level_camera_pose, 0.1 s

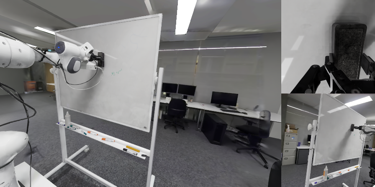R -377 -121 859, 22 0 98, -98 0 22, 51. Camera 669, 1 19 98, 100 -8 0
R406470465522500598402500522051

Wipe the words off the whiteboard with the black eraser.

R414479454521503598402500521014
